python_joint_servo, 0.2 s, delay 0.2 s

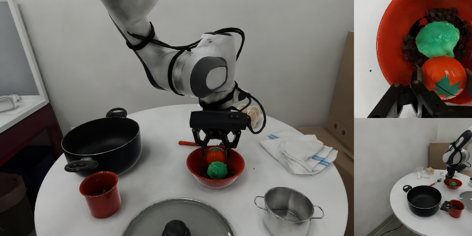R joints -14 55 -1 -87 0 143 -31, 674 -168 53, 0 1 -100, -29 96 1, 55. Camera 148 -364 453, 77 47 -44, 49 -87 -7
arm.servo_j([-0.243, 0.953, -0.009, -1.526, 0.006, 2.487, -0.545])
arm.gripper.move(0.055)

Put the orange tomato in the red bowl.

arm.servo_j([-0.242, 0.942, -0.009, -1.532, 0.006, 2.482, -0.540])
arm.gripper.move(0.070)
